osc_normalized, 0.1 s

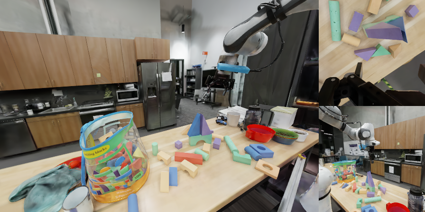R 449 -84 347, 21 9 -97, 72 66 22, 88. Camera 113 560 475, 80 -54 -27, -57 -82 -7

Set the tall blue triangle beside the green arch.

[0.025, 0.033, -0.029, 0.008, 0.021, -0.112, -1.00]
